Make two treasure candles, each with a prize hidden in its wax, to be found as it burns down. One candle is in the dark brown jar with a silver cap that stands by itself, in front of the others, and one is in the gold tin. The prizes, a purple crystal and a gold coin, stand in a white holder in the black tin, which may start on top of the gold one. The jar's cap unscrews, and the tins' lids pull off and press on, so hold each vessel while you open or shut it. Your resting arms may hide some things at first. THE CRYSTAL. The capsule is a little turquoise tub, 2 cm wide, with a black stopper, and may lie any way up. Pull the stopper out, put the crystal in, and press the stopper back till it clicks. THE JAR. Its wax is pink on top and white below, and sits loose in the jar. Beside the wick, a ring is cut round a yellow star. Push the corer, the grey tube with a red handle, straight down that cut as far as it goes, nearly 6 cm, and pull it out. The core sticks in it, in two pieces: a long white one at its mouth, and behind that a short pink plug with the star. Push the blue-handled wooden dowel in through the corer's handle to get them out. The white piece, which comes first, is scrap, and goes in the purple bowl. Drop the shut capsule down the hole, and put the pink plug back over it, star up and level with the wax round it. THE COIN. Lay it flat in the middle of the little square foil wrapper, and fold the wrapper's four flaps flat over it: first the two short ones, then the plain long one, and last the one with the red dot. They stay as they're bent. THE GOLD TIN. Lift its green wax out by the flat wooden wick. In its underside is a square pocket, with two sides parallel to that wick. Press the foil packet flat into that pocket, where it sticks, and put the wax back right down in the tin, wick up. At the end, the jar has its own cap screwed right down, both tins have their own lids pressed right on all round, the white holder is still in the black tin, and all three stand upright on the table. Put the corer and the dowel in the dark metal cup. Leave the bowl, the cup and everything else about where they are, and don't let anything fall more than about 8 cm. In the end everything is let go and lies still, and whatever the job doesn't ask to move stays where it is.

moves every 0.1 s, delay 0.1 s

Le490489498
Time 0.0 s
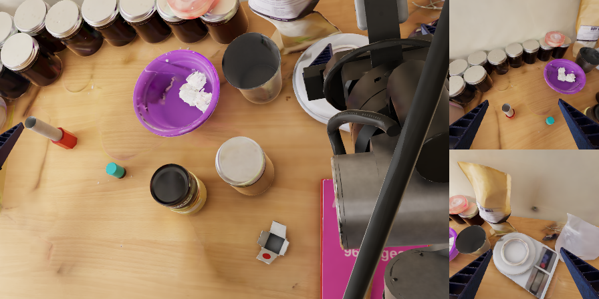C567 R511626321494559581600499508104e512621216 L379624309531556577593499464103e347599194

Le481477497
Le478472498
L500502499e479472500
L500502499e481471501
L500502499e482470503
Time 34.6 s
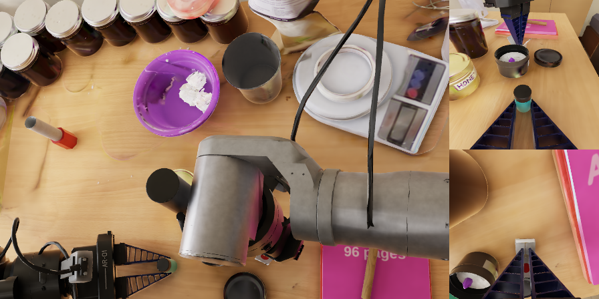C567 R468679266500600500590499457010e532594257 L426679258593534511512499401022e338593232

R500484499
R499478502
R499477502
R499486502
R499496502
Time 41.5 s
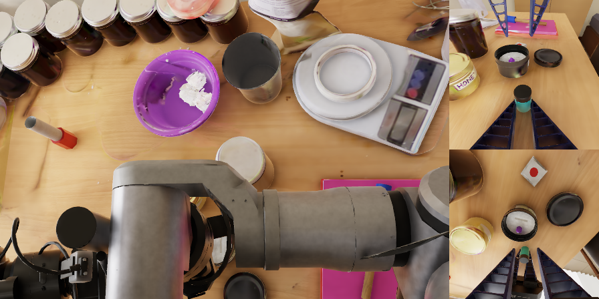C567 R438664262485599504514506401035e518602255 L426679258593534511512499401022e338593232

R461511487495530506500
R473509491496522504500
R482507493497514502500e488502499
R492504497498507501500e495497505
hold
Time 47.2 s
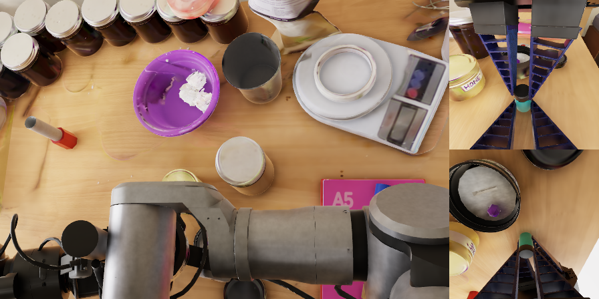C567 R425674261475597500481495402022e513605254 L426679260593534512513500401022e338593232

R500497503 L500502492
R500497498 L500502492
R499495495 L499504492
R499493494 L499505493
R497494497 L497505497
R496492499 L496507499
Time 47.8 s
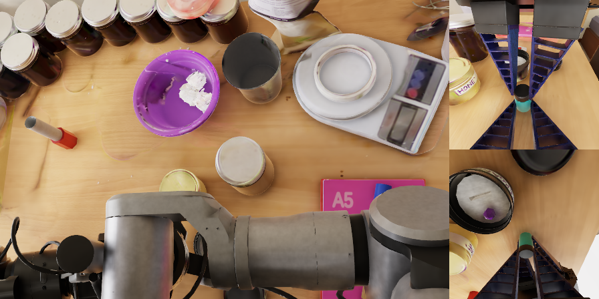C567 R426673259476597501480496402022e513605253 L427678258594532511512500401022e338593232

R495490500 L495509499
R494491501 L494509500
R493489501e499494507 L493510500500499503490
R493487501e499493508 L492511500500499504490
R491487501501499503490 L491513501500499504490
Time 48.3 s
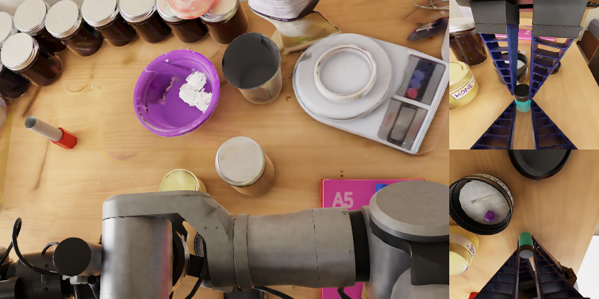C567 R428672258478597501479496402022e513604254 L428677257595530511511499401022e338594232

R490487501501499503490 L490514500500499505490
R490486501501499504490 L489515500499499505490
R489485501501499504490 L489515500499499505490
R492490501 L491510501499499504490
L495505502
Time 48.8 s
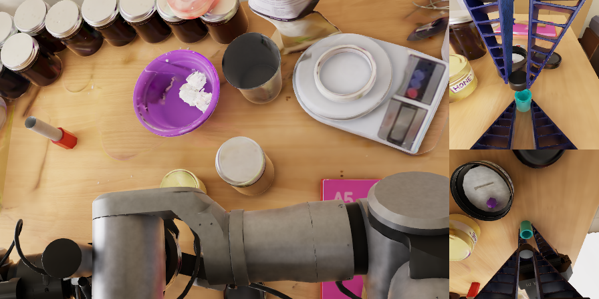C567 R425668259475597502480497402022e513603256 L427679257594533511512499401021e338594231

L496505501
L496505501
L496505502
L496505502
L496505501
L496505501
L496505502
L496505502
L496505501
L496505501
L496505502
R503494507 L496502501
R507489514501500499490 L496499501
R508492519 L496499501
R508498517501500498490 L498499502
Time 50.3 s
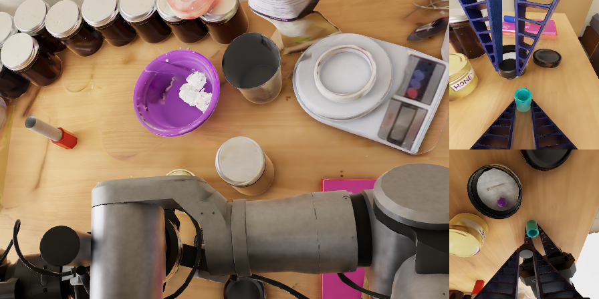C567 R427665263475597502481497402022e514601257 L426679257593535511512499401021e338593231

R507507515 L499499502
R506514512501500498490 L499499502
R505523507 L499499502
R504530504501500498490 L499499502
R503526500
